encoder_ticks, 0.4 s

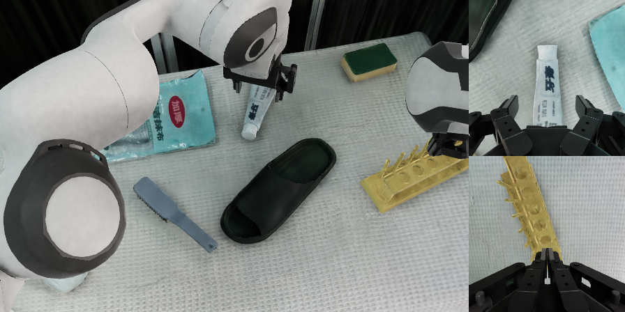R joints 22 -4 -43 -143 -5 140 30, 434 -412 174, -1 -1 -100, -100 4 1, 2. L joints -7 69 -46 -58 47 113 113, 668 -163 75, 3 -2 -100, 44 90 0, 74. Camera 100 -11 849, 48 -9 -87, -18 -98 0
2300,2003,1561,421,1994,3638,2395,2,1965,2832,1525,1388,2581,3334,3332,74

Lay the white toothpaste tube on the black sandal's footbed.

2298,1997,1563,412,1994,3646,2392,0,1957,2838,1527,1401,2582,3333,3334,74
